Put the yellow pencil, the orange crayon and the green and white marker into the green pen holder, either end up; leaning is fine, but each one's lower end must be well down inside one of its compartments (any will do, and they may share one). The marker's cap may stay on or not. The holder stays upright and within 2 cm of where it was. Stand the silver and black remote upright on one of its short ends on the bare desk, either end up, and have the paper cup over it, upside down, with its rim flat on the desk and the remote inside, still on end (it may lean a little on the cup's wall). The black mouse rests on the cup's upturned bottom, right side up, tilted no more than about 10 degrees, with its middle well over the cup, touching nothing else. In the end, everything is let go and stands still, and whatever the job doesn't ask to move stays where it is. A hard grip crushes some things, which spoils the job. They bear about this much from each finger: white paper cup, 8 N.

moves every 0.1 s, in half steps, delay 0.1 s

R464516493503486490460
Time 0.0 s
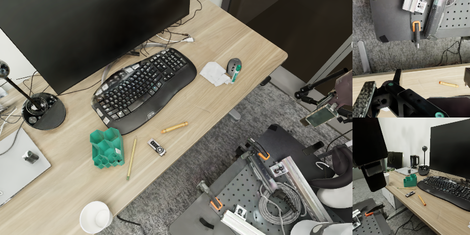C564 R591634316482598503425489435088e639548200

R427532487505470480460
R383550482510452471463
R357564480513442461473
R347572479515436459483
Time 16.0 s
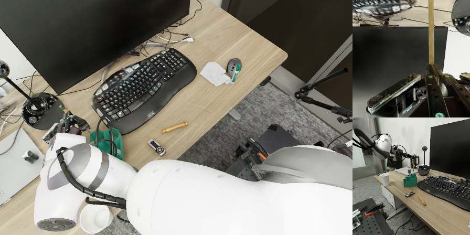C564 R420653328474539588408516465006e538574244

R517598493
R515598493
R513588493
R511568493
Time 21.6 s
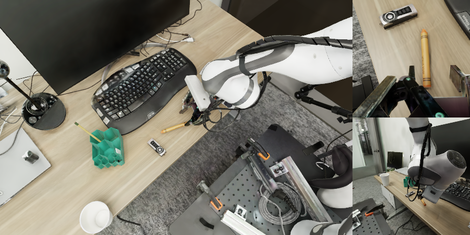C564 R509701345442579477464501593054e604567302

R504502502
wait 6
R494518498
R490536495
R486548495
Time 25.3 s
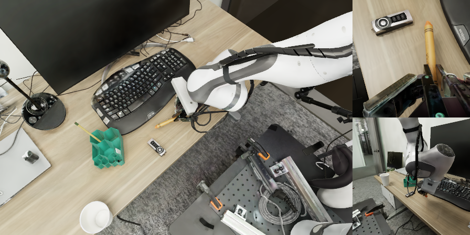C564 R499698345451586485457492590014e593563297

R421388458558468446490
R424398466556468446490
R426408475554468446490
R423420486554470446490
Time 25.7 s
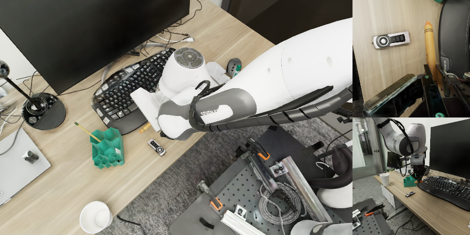C564 R484682337475597506438480576014e575552277

R416428494556470446490
R408436497558472446490
R398444499558472446490
R388454502558470446490
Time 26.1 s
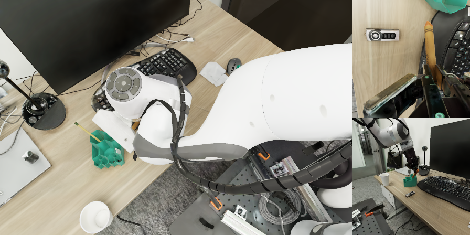C564 R471669332497595531422478558014e565552264

R379462503560470446490
R389486508554474452490
R401504511547480459490
R432514521532488472490
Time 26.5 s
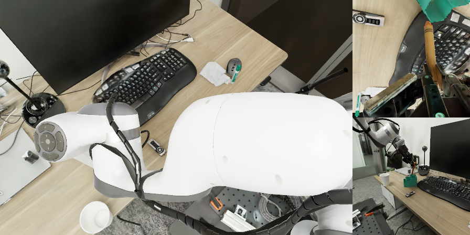C564 R455662327510583555409485539014e552559256

R462514531519496481490
R483508535511500489490
R497498536509502493490
R502496528507500492490
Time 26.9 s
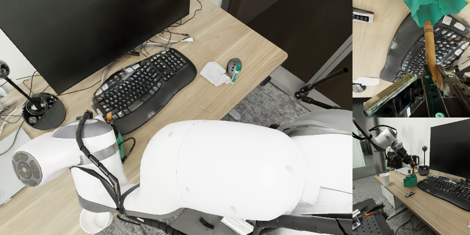C564 R448664328514577563407488535014e545567254

R503496520505500492490
R501502514502500494490
R499506508
R500506504
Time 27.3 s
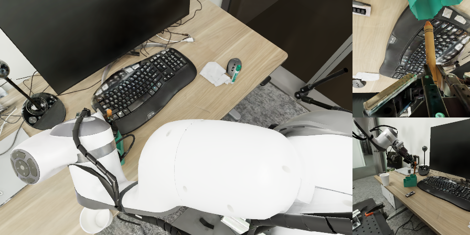C564 R448663330516575565407489536014e544568254

R500506502
hold
hold
R500498496
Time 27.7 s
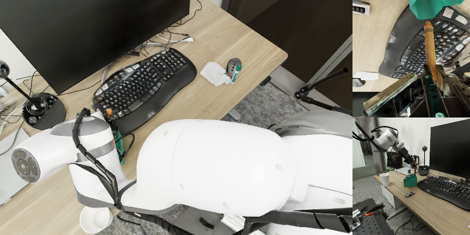C564 R448664331516575565407490535014e543569255

R500498496
R502498496
R502498498
R502498498
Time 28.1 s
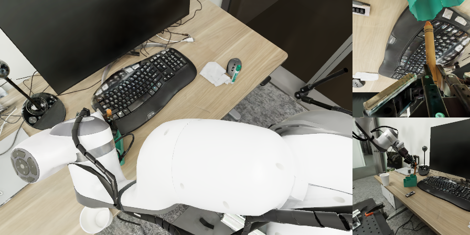C564 R448664331516575564407490535014e543569255

R504498498
R504498498
R504498498
R502498498
R504498498
R504498498
R504498498
R504498498
R498522500
R492548499
R486576495
R480600493
R473608492
R464604493
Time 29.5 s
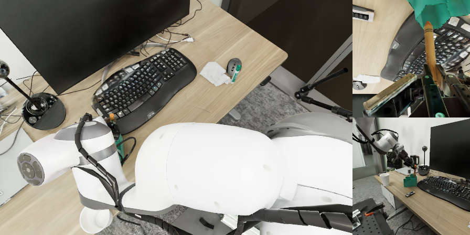C564 R449672329518575564407492535014e541572255

R462586495504500506490
R462570497504498506490
R466546500504498506490
R470528504504498506490
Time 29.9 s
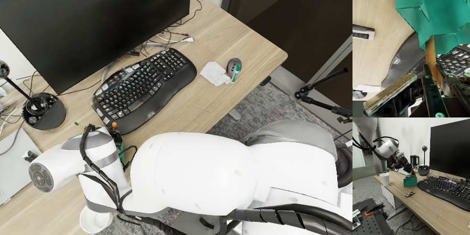C564 R448683328519575563407494535014e538578256

R471516506504500506490
R471512506506500506490
R474512504504500506518
R478514504504500506518
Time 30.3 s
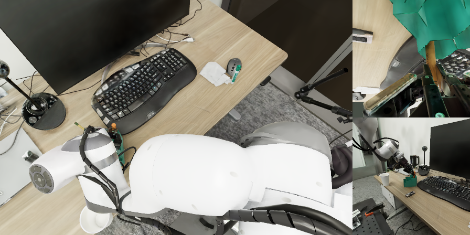C564 R447684328518575563407493535014e537580256

R480514505504500504518
R486510505504500504508
R487480487
R490450469
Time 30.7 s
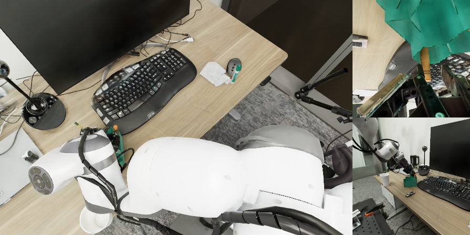C564 R445686328517575564407491535032e536582255

R510428467500504502500
R538414473496512504500
R597426513491526507524
R647444545485540513524
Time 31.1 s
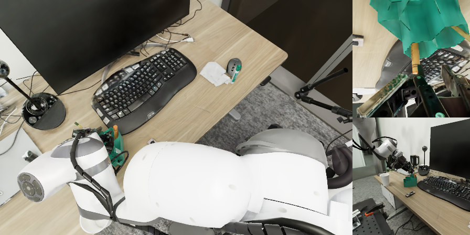C564 R442679325514574565408486536033e537579254

R687464570479548517521
R701476577476550520511
R701482573474552524500
R698482562474552526500
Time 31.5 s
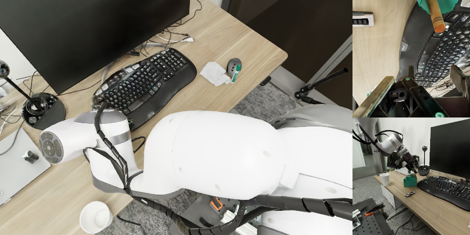C564 R461674340522578558419481556056e545569259

R693482552474552528500
R689480548474552528500
R685480545474554528500
R681480545476554530500
